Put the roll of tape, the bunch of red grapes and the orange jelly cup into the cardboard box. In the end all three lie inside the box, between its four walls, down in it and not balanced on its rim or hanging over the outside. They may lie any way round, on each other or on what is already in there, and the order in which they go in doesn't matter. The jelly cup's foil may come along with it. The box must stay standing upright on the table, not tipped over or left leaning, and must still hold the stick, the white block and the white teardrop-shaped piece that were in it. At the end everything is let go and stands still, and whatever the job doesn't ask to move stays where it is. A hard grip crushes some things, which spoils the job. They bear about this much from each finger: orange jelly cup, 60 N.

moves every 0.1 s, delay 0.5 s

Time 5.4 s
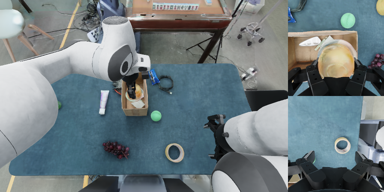C567 R561620259499600498498498400085e558534142 L493642318508598483503483402062e444538225

hold
hold
hold
L500511499500499500490
L499523498
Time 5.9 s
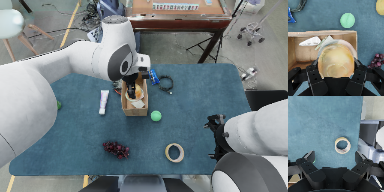C567 R561620259499600498498498400085e558534142 L493642318508598483503483402062e444537225

L499539499
L500546502
L500547503
L501546502
L500544502
L500543502
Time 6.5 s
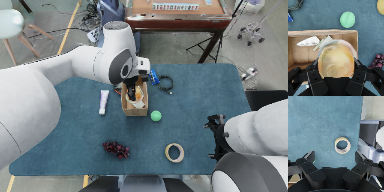C567 R561620259499600498498498400085e558534142 L493649317508598483504482402062e444539227

L500534502
L500526502
L500517502
L500516501
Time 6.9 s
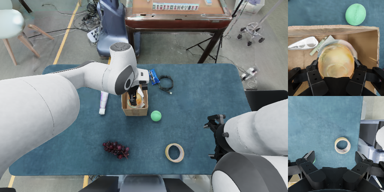C567 R561620259499600498498498400085e558534142 L493666317508598483503482402062e445544234

L500512501500499500518
L500506502500499500518
L500501502500500500518
L500500501500500500511
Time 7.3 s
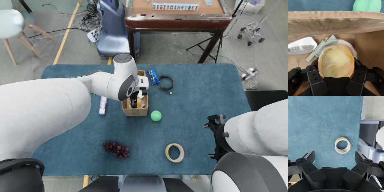C567 R561620259499600498498498400085e558534142 L493680317508598483503482402062e446549240

hold
hold
hold
hold
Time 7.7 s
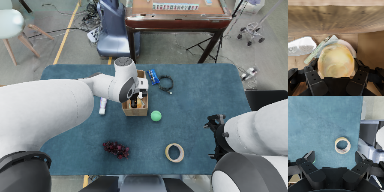C567 R561620259499600498498498400085e558534142 L493683317508598483504483402073e446551241

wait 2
R512500497500504500500 L501487501
R524500495500509500500 L501474501
R543500490500514500500 L500451499
R551500487500517500500 L499440498
R553500487500518500500 L499436498
R549500488500517500500 L500438498
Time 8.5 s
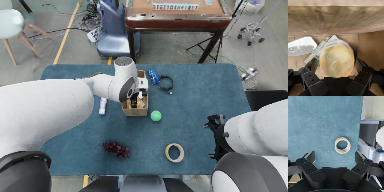C567 R562620259499600498495498400085e557534141 L493682317508598483504483402080e446549239

R535500492499512499500 L510449485500500501462
R525500495499508499500 L519457471501500501462
R510501499499504500500 L530482455502500501466
R504500500 L532501449503500501476
